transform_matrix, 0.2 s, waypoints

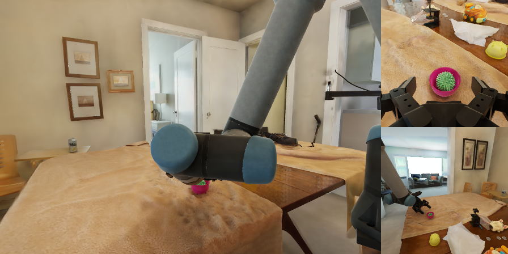R 426 118 67, 40 -77 -50, -89 -46 0, 85. Camera 105 556 274, 61 -78 -11, -79 -62 -2
matrix: 0.231 -0.888 0.399 0.426 -0.444 -0.461 -0.769 0.118 0.866 0.000 -0.500 0.067; gripper: 0.085

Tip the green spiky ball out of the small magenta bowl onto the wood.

matrix: 0.230 -0.887 0.401 0.436 -0.443 -0.462 -0.768 0.093 0.867 -0.001 -0.499 0.041; gripper: 0.045
